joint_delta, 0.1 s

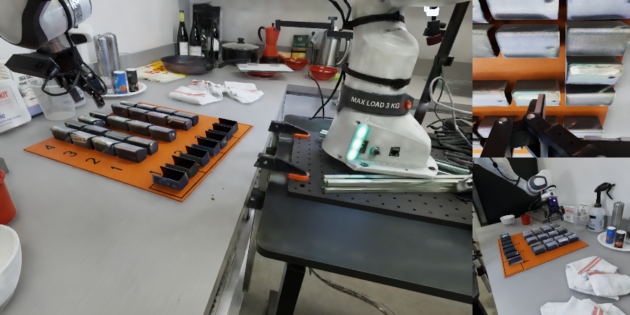R joints 44 65 -49 -83 30 125 91, 700 24 81, -3 -32 -95, 99 -11 1, 87. Camera 94 594 350, 25 -83 -50, -95 -32 5

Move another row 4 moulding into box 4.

R488547498558486482520501
